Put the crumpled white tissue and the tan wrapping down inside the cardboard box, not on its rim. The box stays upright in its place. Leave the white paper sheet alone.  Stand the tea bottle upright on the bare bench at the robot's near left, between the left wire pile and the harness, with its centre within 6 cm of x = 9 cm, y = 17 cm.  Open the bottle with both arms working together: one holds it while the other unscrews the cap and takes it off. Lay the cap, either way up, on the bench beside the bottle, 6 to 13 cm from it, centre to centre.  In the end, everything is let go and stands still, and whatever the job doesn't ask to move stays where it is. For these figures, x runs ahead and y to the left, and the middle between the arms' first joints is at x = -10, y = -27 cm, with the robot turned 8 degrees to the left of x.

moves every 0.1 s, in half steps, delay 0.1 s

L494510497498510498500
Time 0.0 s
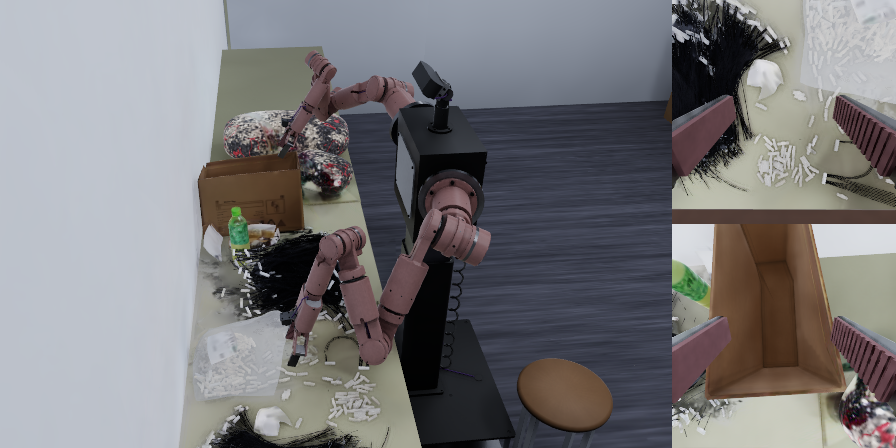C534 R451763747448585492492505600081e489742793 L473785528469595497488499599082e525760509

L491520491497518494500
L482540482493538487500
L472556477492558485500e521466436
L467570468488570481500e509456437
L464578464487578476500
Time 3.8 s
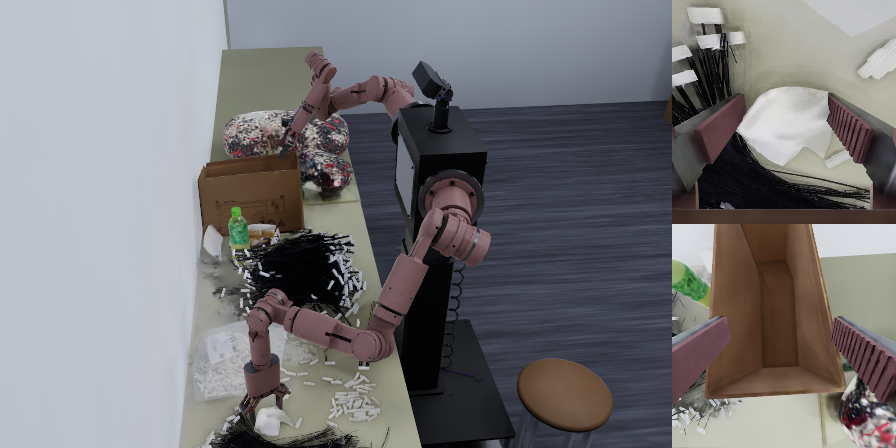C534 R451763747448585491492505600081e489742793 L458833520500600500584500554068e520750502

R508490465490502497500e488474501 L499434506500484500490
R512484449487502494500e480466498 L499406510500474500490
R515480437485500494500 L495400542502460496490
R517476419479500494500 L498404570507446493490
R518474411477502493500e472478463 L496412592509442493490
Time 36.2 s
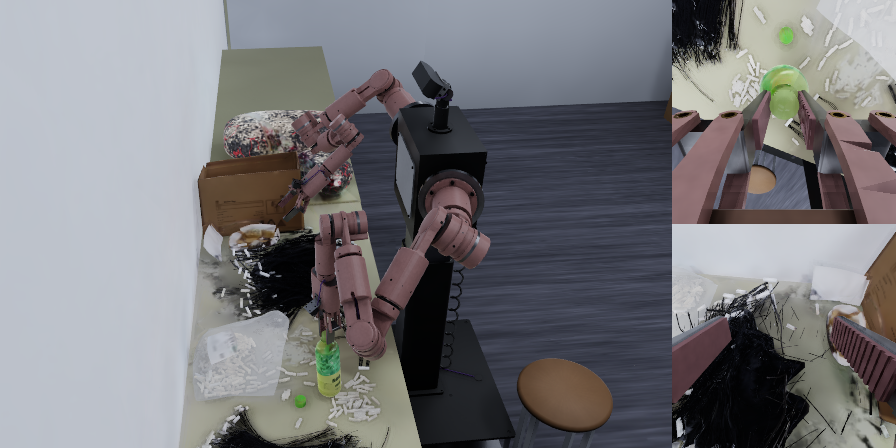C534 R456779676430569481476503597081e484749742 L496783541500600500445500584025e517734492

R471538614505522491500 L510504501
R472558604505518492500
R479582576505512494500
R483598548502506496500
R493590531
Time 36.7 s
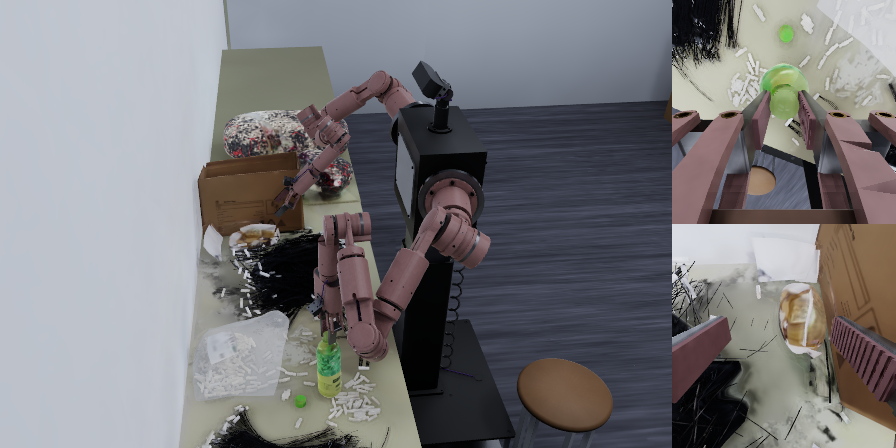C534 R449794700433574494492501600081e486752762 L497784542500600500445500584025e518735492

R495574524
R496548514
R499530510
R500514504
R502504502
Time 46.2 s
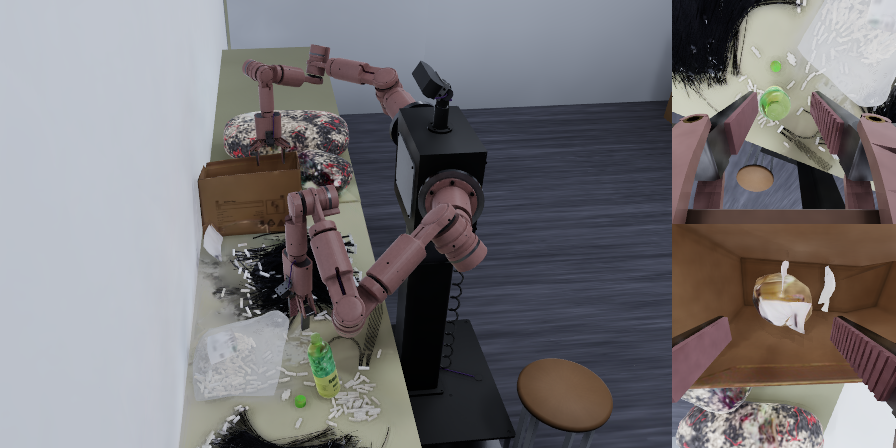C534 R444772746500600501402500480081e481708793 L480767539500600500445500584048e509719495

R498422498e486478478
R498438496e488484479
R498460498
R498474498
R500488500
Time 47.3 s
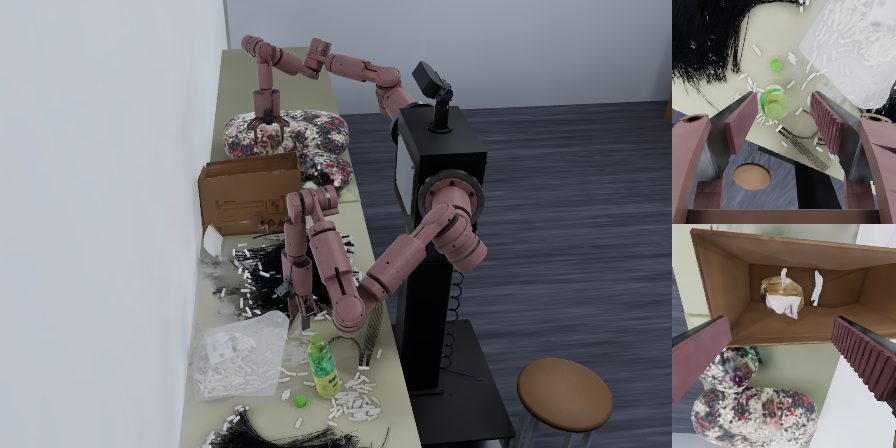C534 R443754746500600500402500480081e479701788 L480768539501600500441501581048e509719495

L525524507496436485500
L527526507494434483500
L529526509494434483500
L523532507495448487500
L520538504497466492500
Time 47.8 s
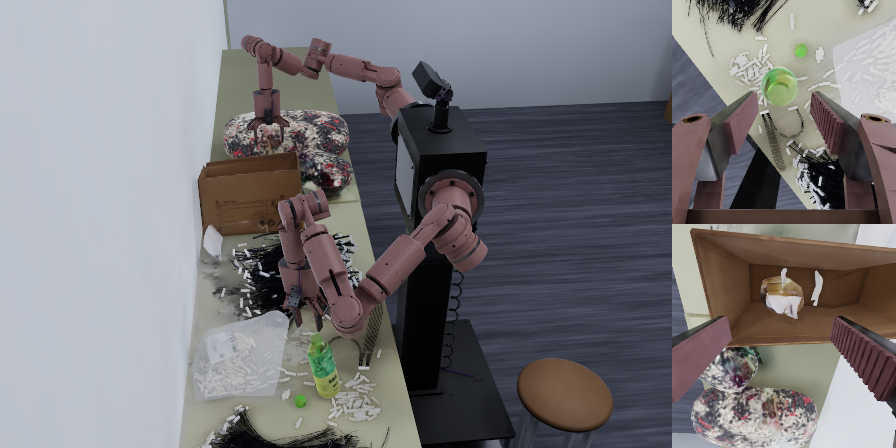C534 R443754746500600500402500480081e479701788 L487774540515599500407514535048e509722496

L516542502498484496500
L510546499
L508536499
L508526499
L504514500500500500460
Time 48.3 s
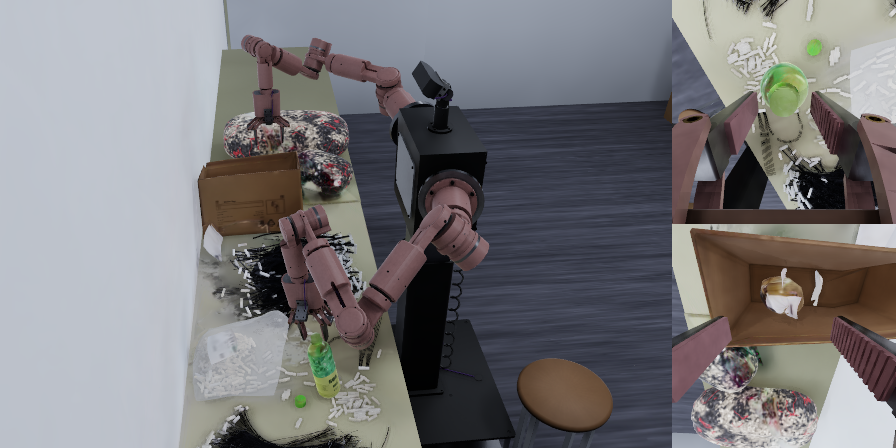C534 R443754746500600500402500480081e479701788 L490784541518598501404517524048e511727495

L502504500500500500460
L500500500500500500462
L500500500500500500472
L500500500500500500473
L500500500500500500473
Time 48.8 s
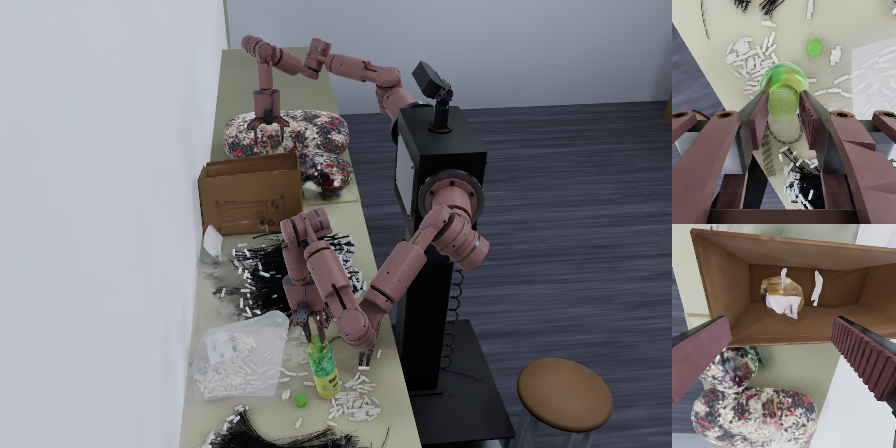C534 R443754746500600500402500480081e479701788 L490785541517599501404516525026e512728495

L500502500500500498476
L500502500500500498476
L502500500500500500476
hold
hold
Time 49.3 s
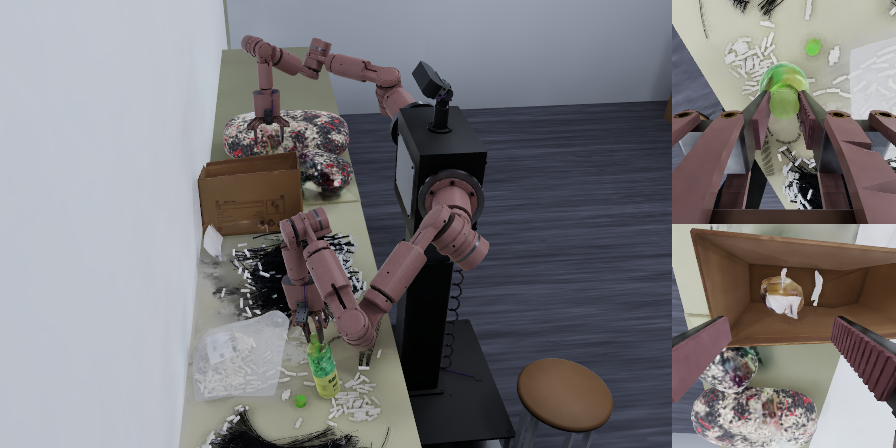C534 R443754746500600500402500480081e479701788 L489785541517599501404516525025e512728495

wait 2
L506498499499500506490
L510496499498500514490
L514496500500500520490
L518496500500500522490
L516502500498500516490
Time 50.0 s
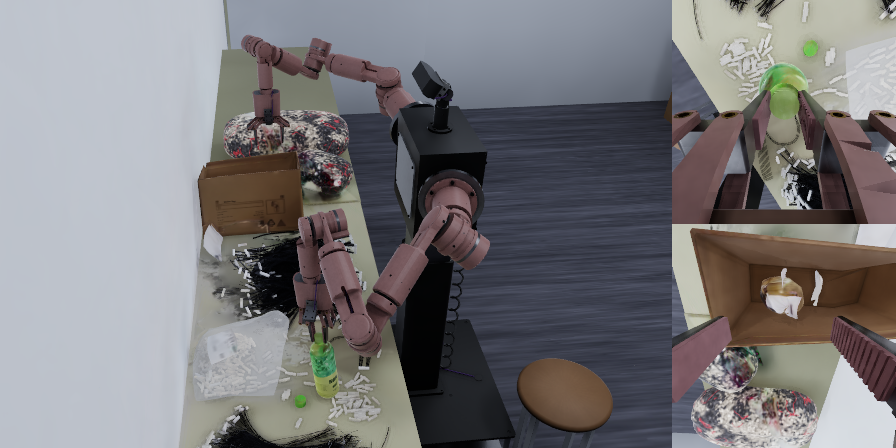C534 R443754746500600500402500480081e479701788 L492784541506600501403506524024e515729492

L514508500499500508490
L512506501
L512504501
L512502501
L514502502
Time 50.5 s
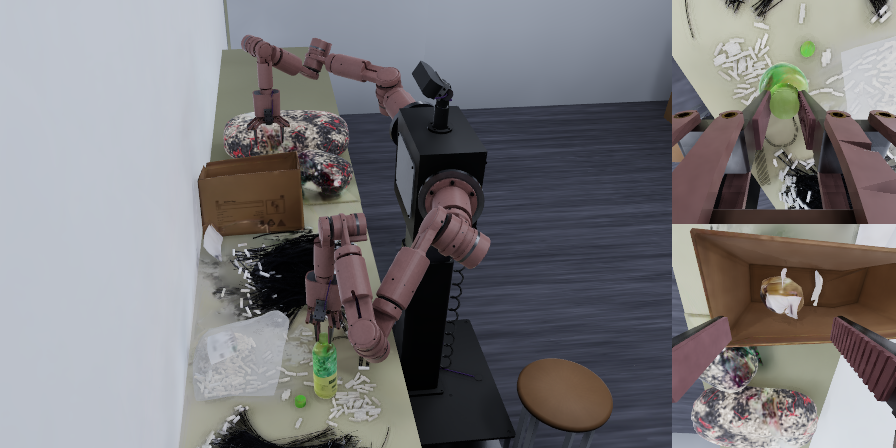C534 R443754746500600500402500480081e479701788 L495785541499600500403499524024e518731490

L514502502
L512502501
L508502499
L506502501
L504500500
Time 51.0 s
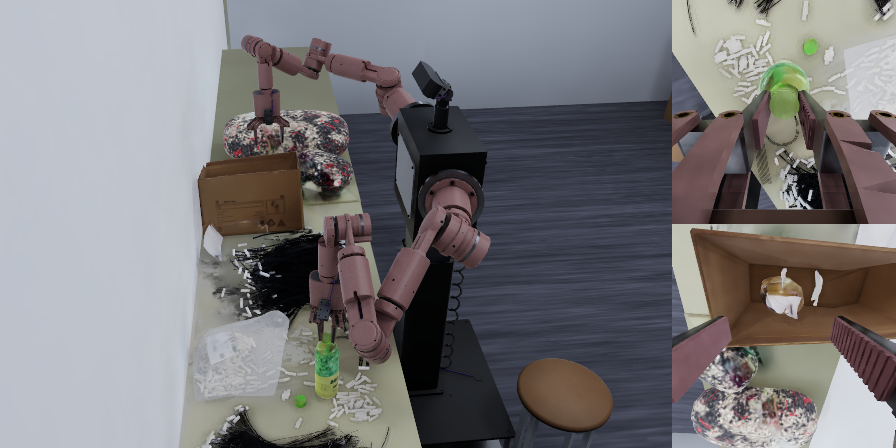C534 R443754746500600500402500480081e479701788 L497785542499600501403498524025e519731489

hold
hold
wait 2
L506502501
L510502499
L508502499
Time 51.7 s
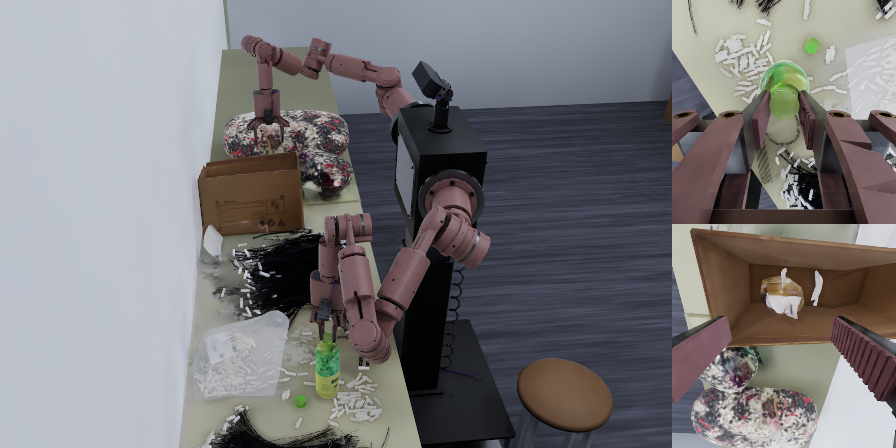C534 R443754746500600500402500480081e479701788 L497785542499600501403499524025e519731489

L504502500
L500502500
L496502500
L498502500500500500528
L502502500500500500528
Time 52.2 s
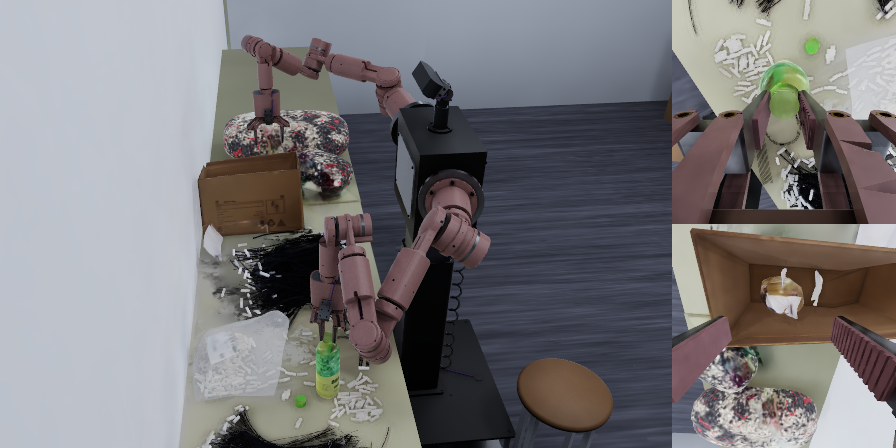C534 R443754746500600500402500480081e479701788 L497785542499600501403499524026e519731489

L504502500500500498524
L500500500500500500507
hold
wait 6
L500484500
L500468500
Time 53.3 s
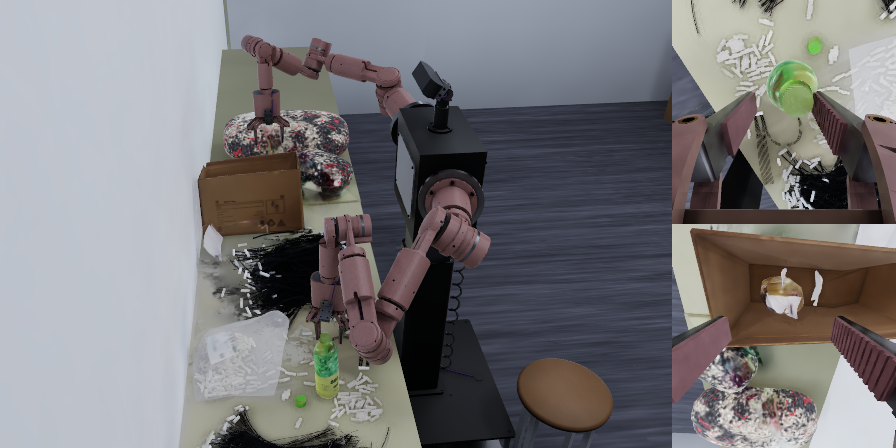C534 R443754746500600500402500480081e479701788 L498785542500600501403500524051e518730489

L486438496
L474412495
L454426493
L441448491
L456468493e489466505
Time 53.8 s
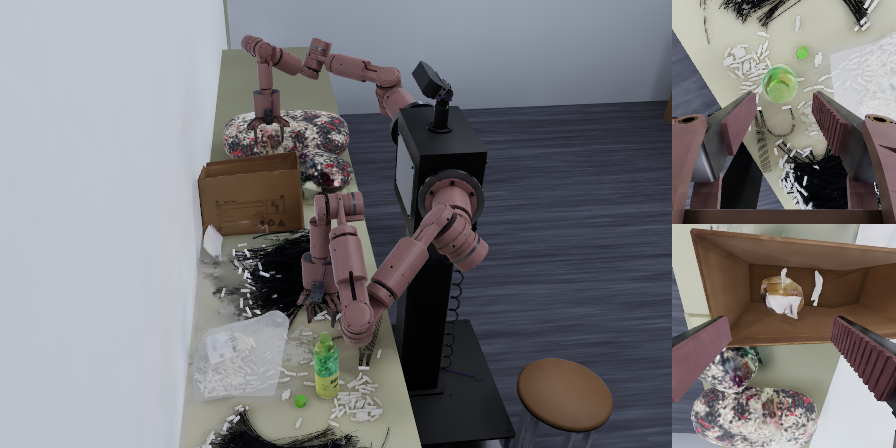C534 R443754746500600500402500480081e479701788 L492769540500600500403500524051e513719490

L474482497e494474501
L488492497
hold
hold
hold
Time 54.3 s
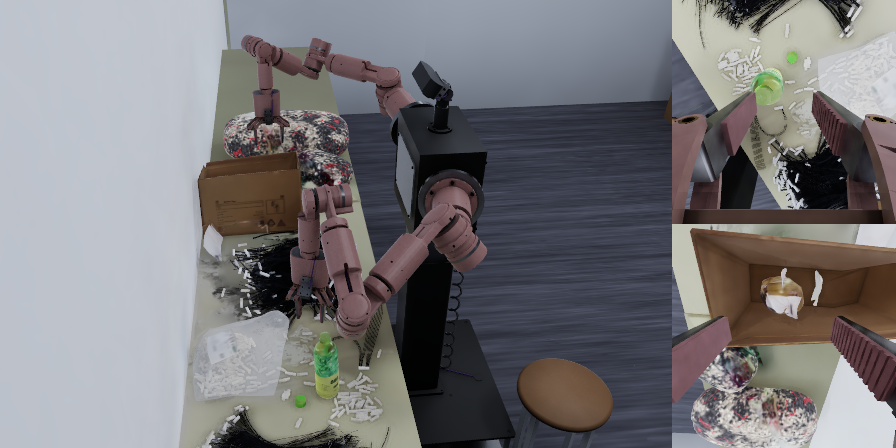C534 R443754746500600500402500480081e479701788 L487766539500600500403500524051e512715491

L510510503500500500508
L518520504500500500508
L531538507500500498521
L541552511500500498517
L535562508500500500518
L526564505500500500509
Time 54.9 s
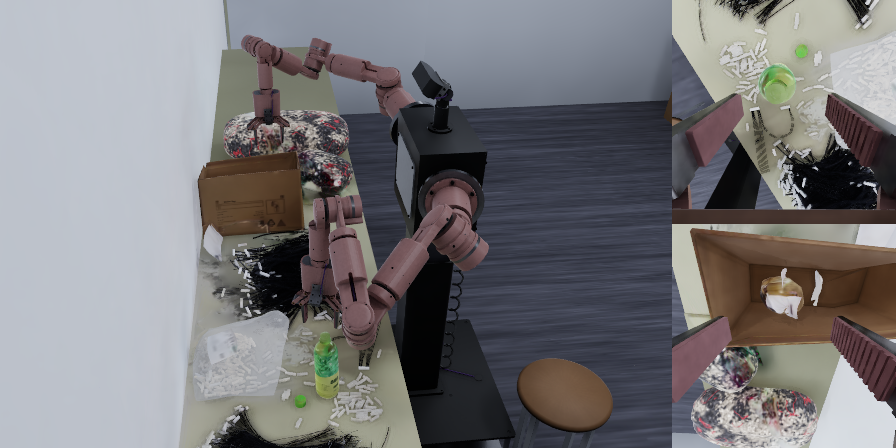C534 R443754746500600500402500480081e479701788 L493774541500600501403500524074e515721489

L516566502498500498506e521538492
L508566499e521538494
L504566496
L504566500
L506564501
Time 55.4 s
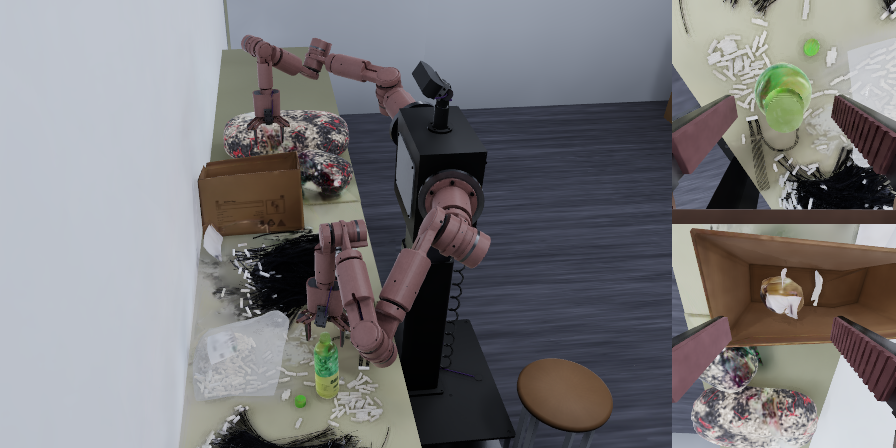C534 R443754746500600500402500480081e479701788 L495792542500600500403500524080e520732488

L506560501
L506542499
L504526498e515532506
L502512500500500500491e509524507
L502504502502500500491
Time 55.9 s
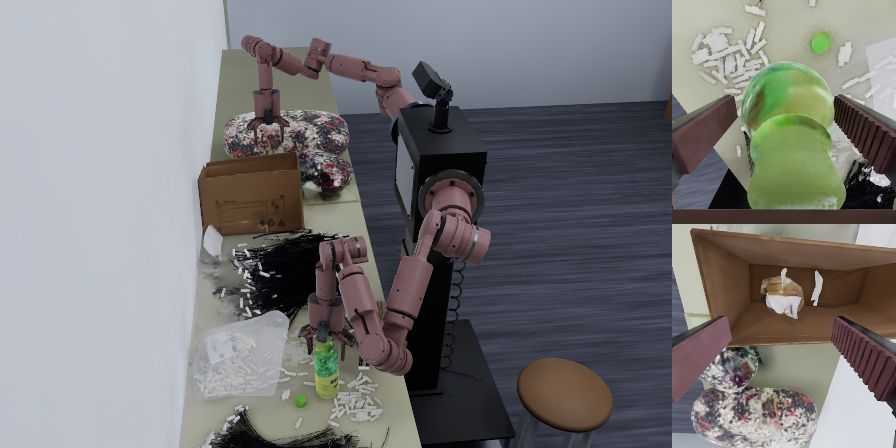C534 R443754746500600500402500480081e479701788 L496803542500600500403500524079e525740489

L500500500500500500481
L500500500500500500481
L500500502500500500481
L500500500500500500481
L500500500500500500491
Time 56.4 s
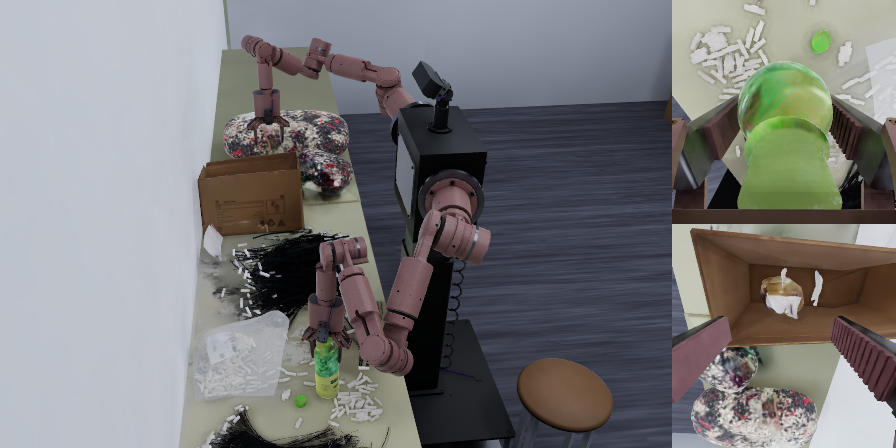C534 R443754746500600500402500480081e479701788 L496803542500600500403500524062e525741489

L500500500500500500491
L500500500500500500491
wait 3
L504500500
L508500499
L508500499
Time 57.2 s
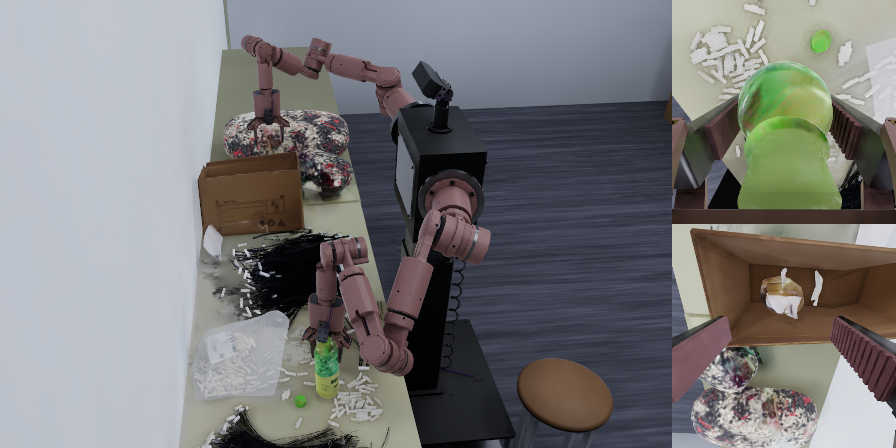C534 R443754746500600500402500480081e479701788 L496803542500600501403500524062e525742489

L508500499
L506500501
Le504512504
Le504510504
hold
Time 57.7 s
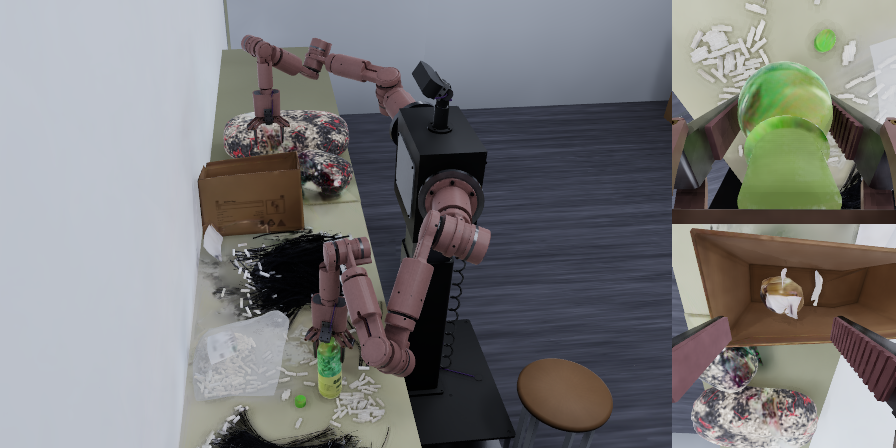C534 R443754746500600500402500480081e479701788 L498803542500600500403500524062e526743489

hold
hold
L494500497
L490502499
L492502499
hold
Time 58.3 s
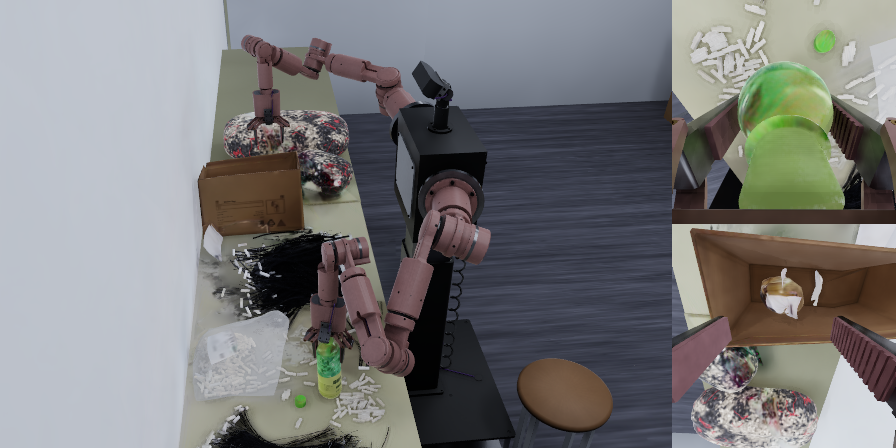C534 R443754746500600500402500480081e479701788 L497803542500600500403500524062e526743489

L500500500500500500520
L500500500500500500520
L500500500500500500516
hold
hold
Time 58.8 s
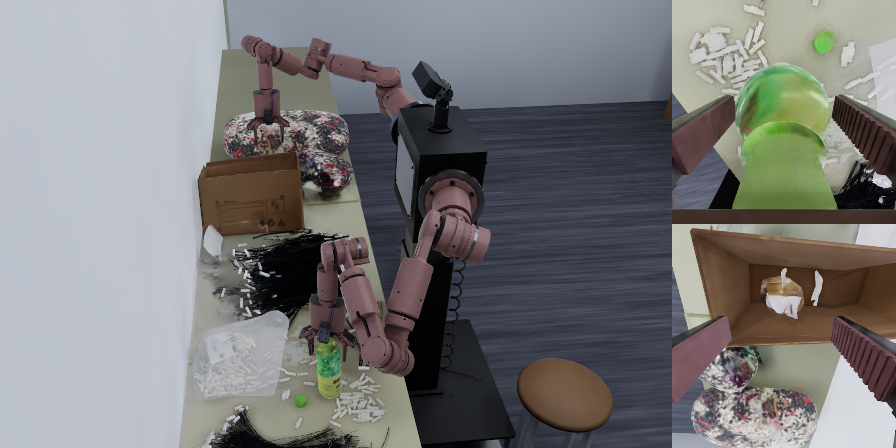C534 R443754746500600500402500480081e479701788 L497803542500600500403500524080e525742489

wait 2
L500488500
L500474500
L498446500
L496422500e469468511
L494402499e460452512
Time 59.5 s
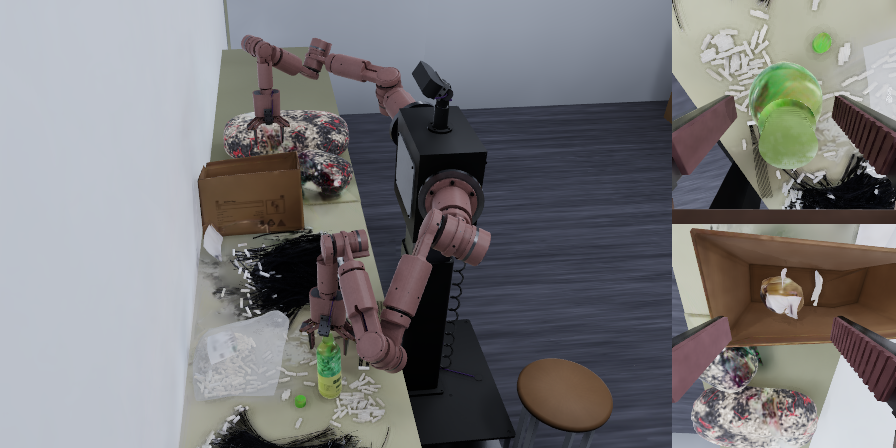C534 R443754746500600500402500480081e479701788 L498795541501600500403501524080e522738490

L494390503
L474400497
L458414493
L456438493
L456456493
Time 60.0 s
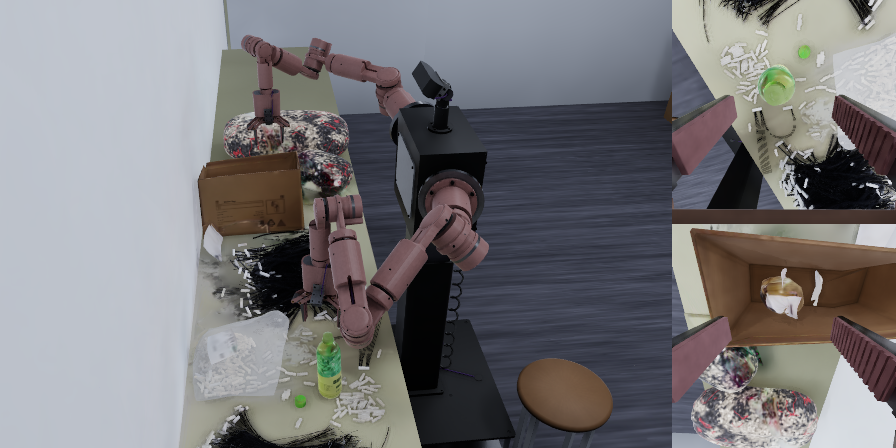C534 R443754746500600500402500480081e479701788 L492771540501600500403501524080e513722492

L470474495e494468497
L482484496e501474494
L492492495
hold
hold
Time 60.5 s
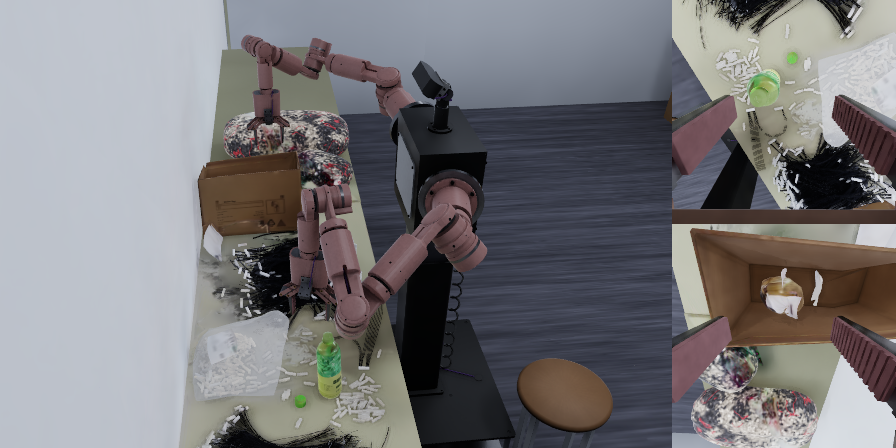C534 R443754746500600500402500480081e479701788 L487766539500600500403500524080e511716492

hold
hold
hold
hold
hold
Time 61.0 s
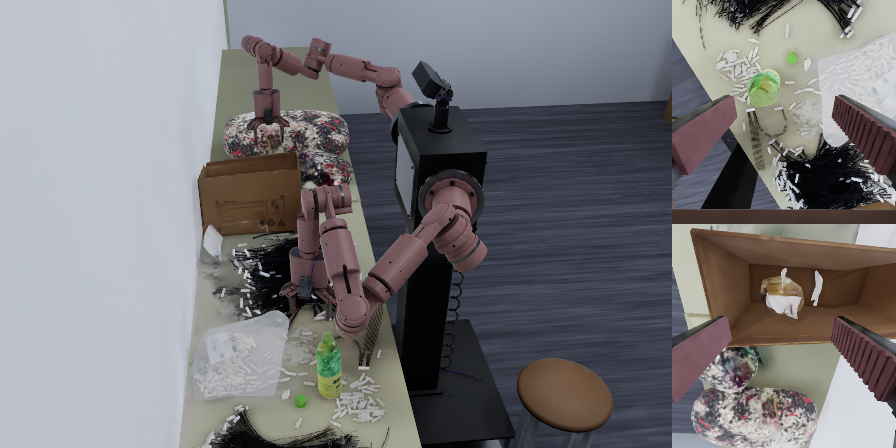C534 R443754746500600500402500480081e479701788 L487766539500600500403500524080e511716492

hold
hold
hold
hold
hold
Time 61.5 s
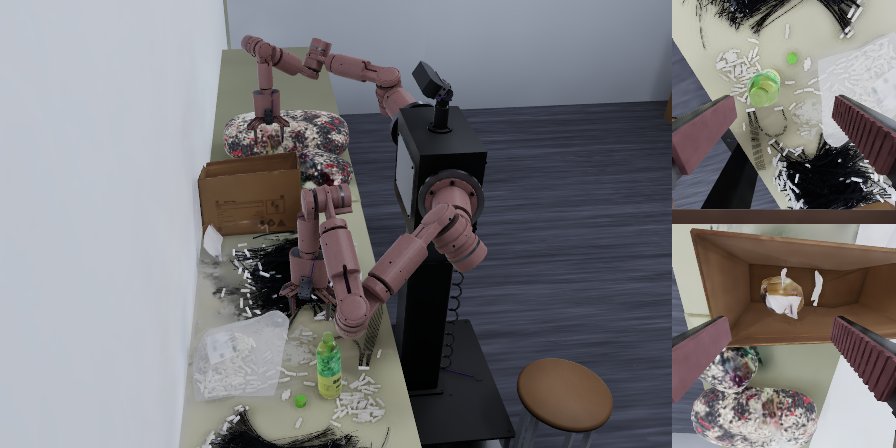C534 R443754746500600500402500480081e479701788 L487766539500600500403500524080e511716492

hold
hold
hold
hold
hold
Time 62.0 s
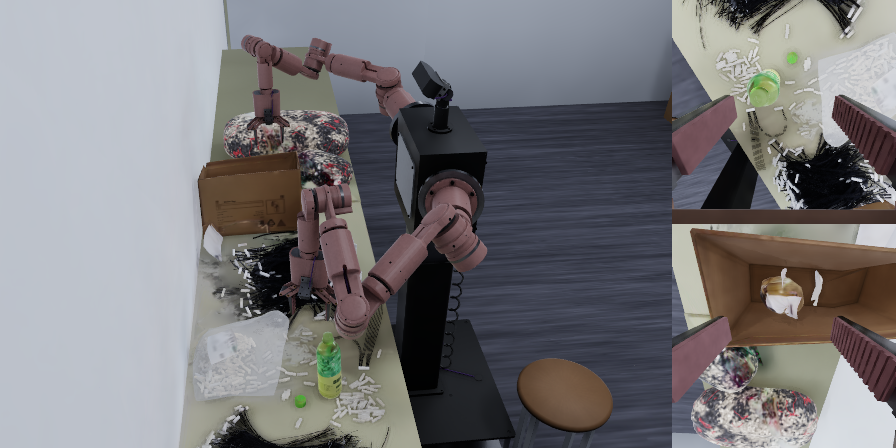C534 R443754746500600500402500480081e479701788 L487766539500600500403500524080e511716492

done
